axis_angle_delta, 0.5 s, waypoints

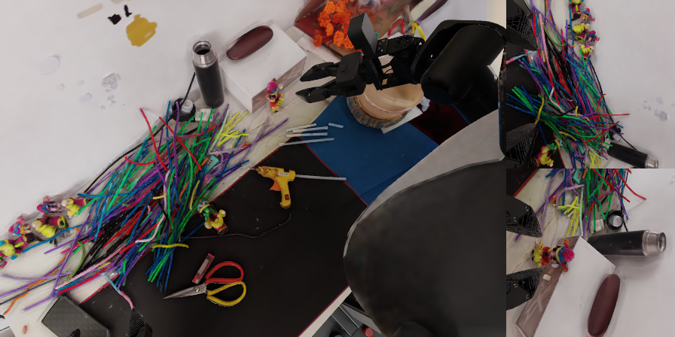R 389 -188 137, 66 38 -65, 48 -87 -1, 42. L 264 446 223, 73 -31 -61, -39 -92 -1, 92. Camera 159 195 754, 23 -21 -95, -68 -73 0

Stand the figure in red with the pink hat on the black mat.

right position: 4.8 -0.8 0.3; rotation: -0.06 0.03 1.00 41.4; gripper: 4.2
